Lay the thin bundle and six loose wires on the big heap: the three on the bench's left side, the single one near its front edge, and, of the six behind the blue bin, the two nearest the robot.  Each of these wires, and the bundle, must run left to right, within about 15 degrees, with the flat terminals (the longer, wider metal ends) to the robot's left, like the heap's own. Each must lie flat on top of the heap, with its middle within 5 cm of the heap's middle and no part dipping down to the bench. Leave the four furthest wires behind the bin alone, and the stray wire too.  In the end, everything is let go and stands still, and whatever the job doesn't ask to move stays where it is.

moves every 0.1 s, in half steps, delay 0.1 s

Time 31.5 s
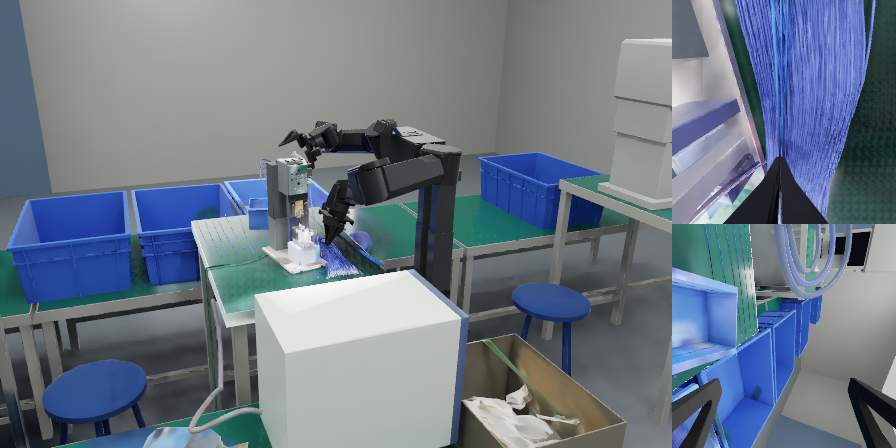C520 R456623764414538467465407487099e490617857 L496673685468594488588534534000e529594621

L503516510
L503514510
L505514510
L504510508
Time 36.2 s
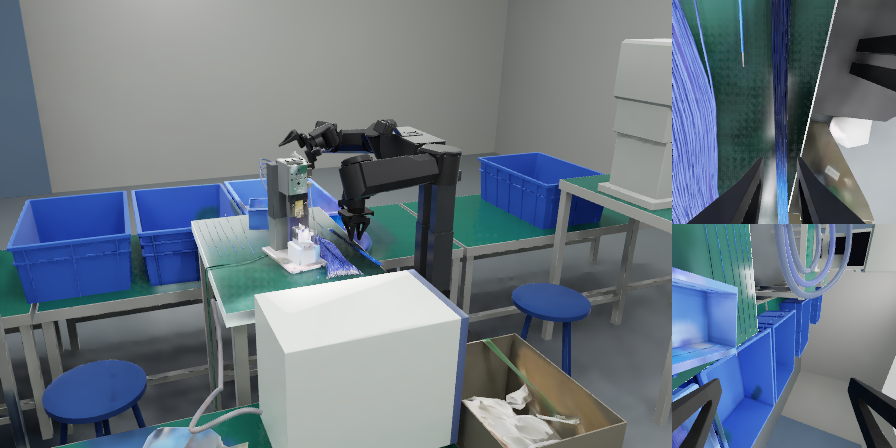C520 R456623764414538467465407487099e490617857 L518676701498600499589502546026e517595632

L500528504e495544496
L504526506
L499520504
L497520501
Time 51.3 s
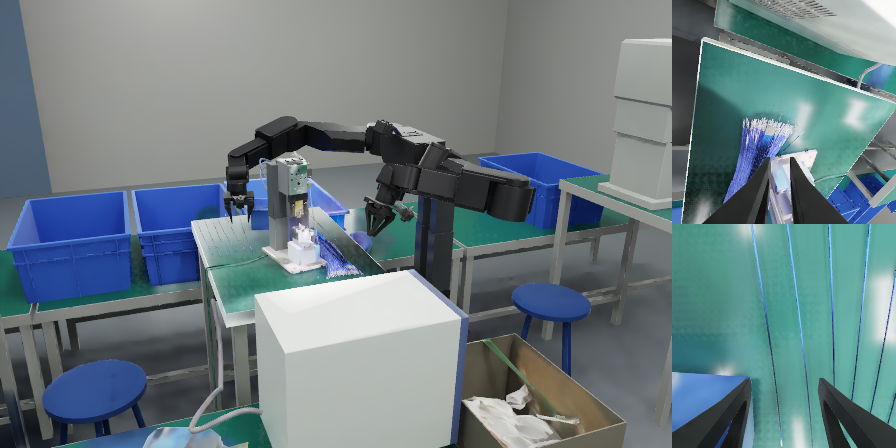C520 R420671729500600500402500479052e457598789 L528647638465593486431464437015e614600608

R501530479e500508470
R498534495e499508480
R492528504
R491520501
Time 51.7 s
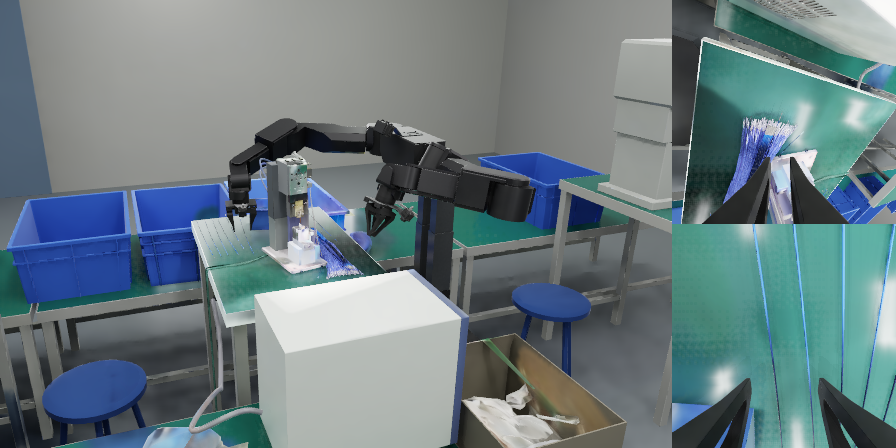C520 R422676724500600501402500478052e457599784 L528647638465593486431464437015e614600608

R492520504
R494520504
R492518504
R490518505
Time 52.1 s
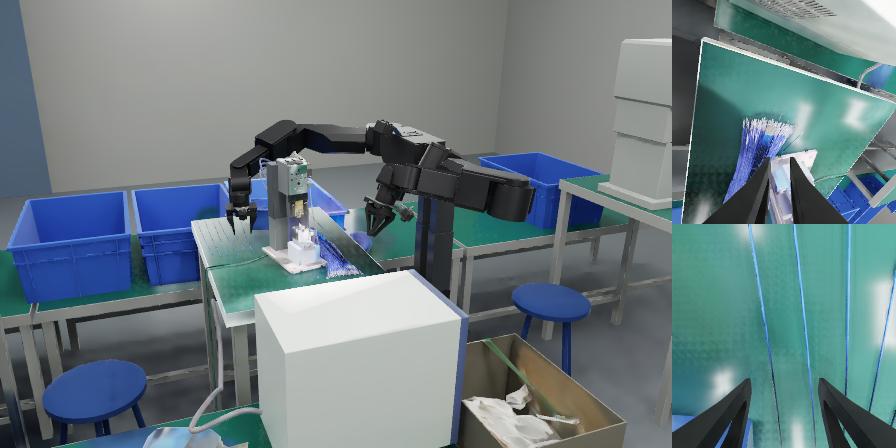C520 R423679724500600500402500478052e457600783 L528647638465593486431464437015e614600608

R492518505
R490514505
R492514505
R490514505
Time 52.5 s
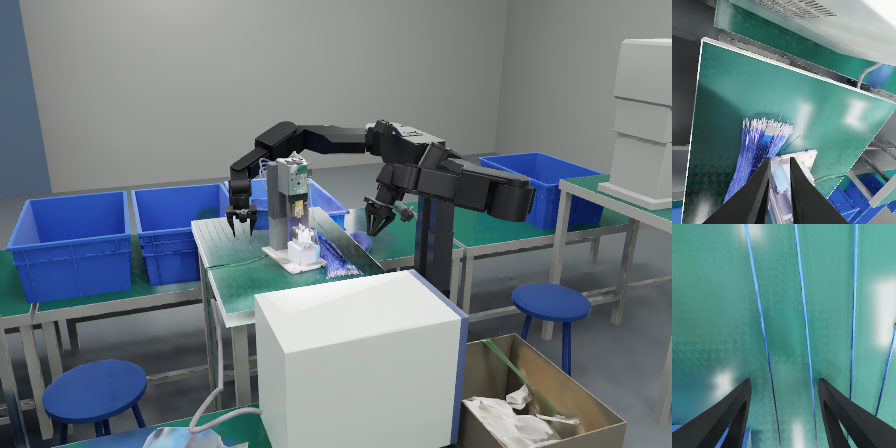C520 R423681724500600500402500479052e457602783 L528647638465593486431464437015e614600608

R492512505
R492508505
R492508505
R492508505
R492508505
R492508505
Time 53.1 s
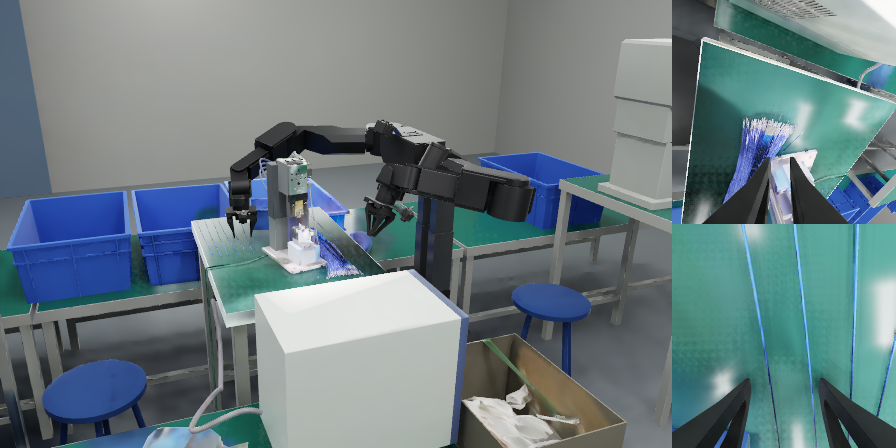C520 R422682723500600500402500479052e457602783 L528647638465593486431464437015e614600608

R493508506
R495508507
R495508507
R498508506
R498508506
R498508506
R498508506
R498508506
R498508506
R498508506
R498506506503502499460
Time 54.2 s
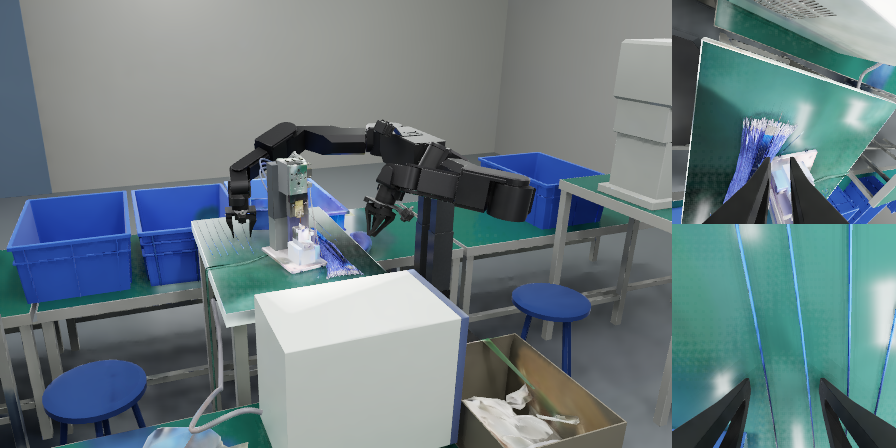C520 R422682723500600500402500479053e457602783 L528647638465593486431464437015e614600608

R498502506503502499460
R504498508501500498460
R502496505500500500480
R502496505
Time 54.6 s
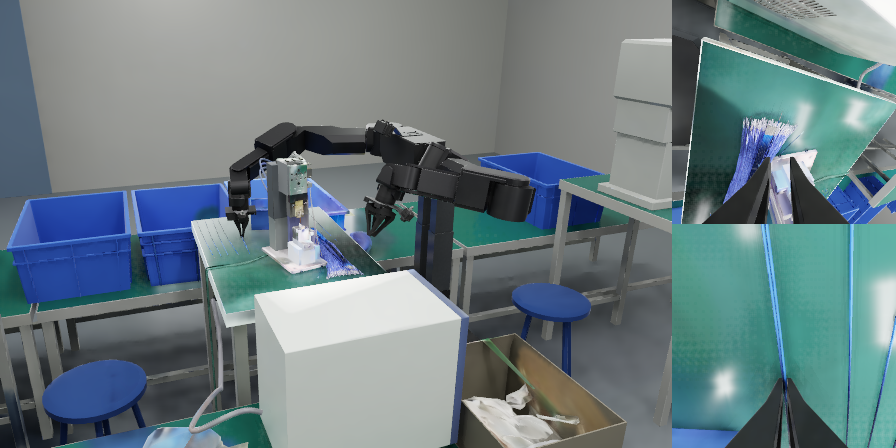C520 R422682723500600500402500480002e457602783 L528647638465593486431464437015e614600608

R502496505
R502496505
R502496505
R503486503
R503478503
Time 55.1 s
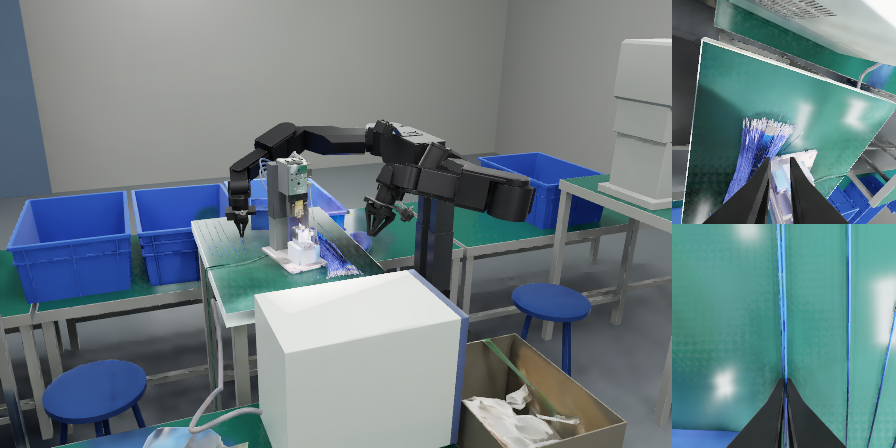C520 R422682723500600500402500480002e457602783 L528647638465593486431464437015e614600608

R499462504500498500498
R492448505498496499498
R474434514497484501498
R459432523497476503498
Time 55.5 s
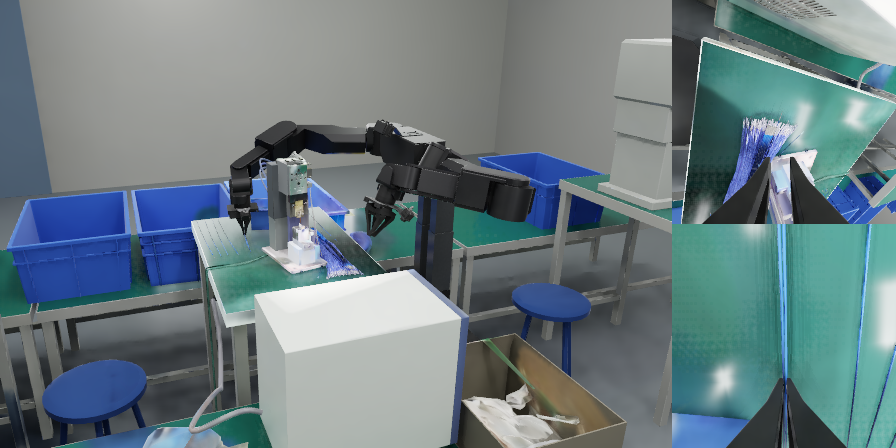C520 R425678724503600502404503473002e457600783 L528647638465593486431464437015e614600608

R445426533496476505498
R446418535494472504498
R447418540493470506498
R450426541492470505498
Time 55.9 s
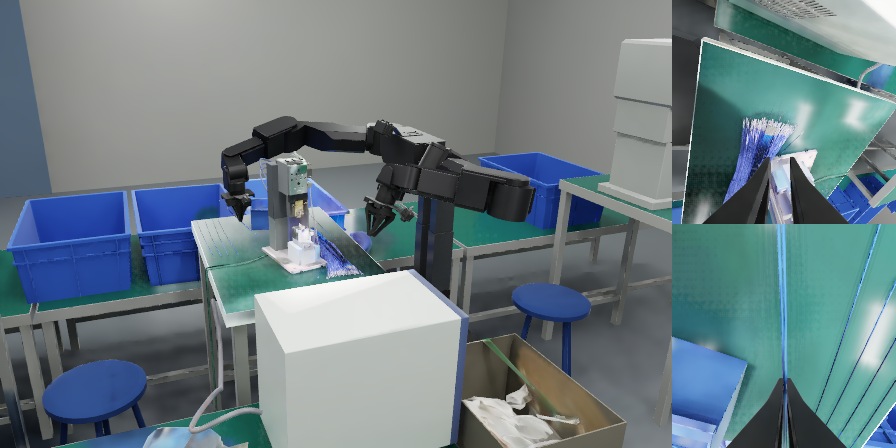C520 R419669733503600505414505450002e457597783 L528647638465593486431464437015e614600608

R470450519491486501498
R485472494489504500498
R493492502
R498492499
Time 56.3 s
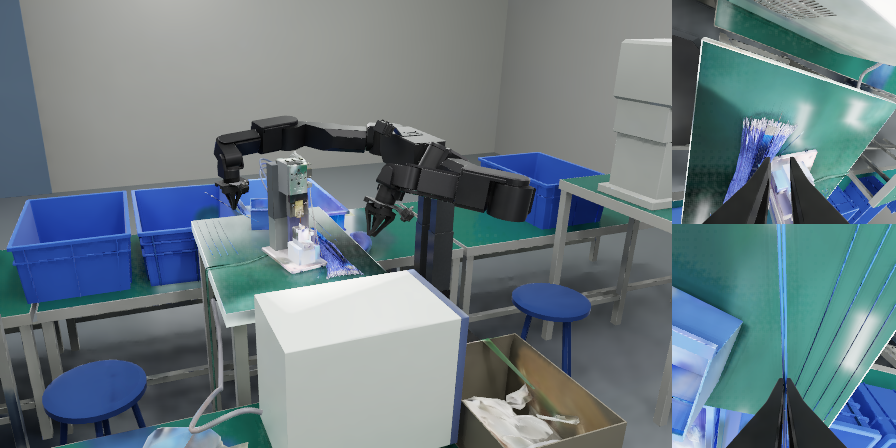C520 R414661737501600501419502441002e458595785 L528647638465593486431464437015e614600608

R499492497
R497492497
R497492497
R496492499
R497496501
R498496499
R498496499
hold
R498496499
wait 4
R492488522500484500498
R483480545498468499498
R490464556500460500498
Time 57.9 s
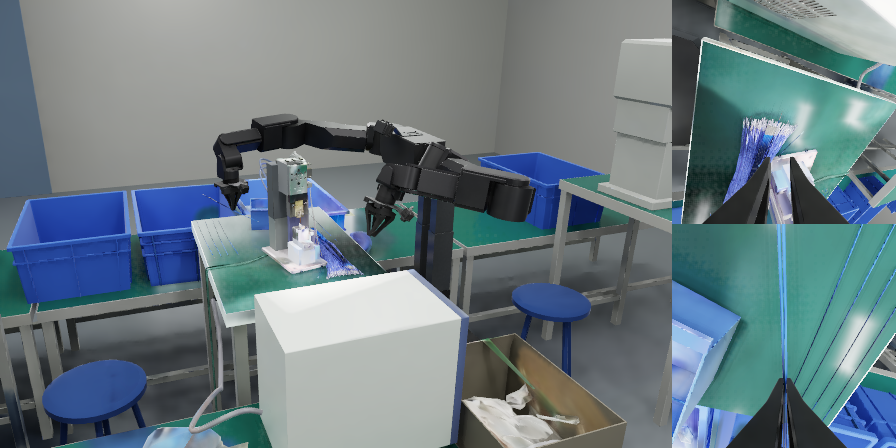C520 R412662740501600500422501438002e458592785 L528647638465593486431464437015e614600608

R508472552500450500498e518436537
R529490560501450496498e522438551
R529498583511456500498
R536506569505460498498
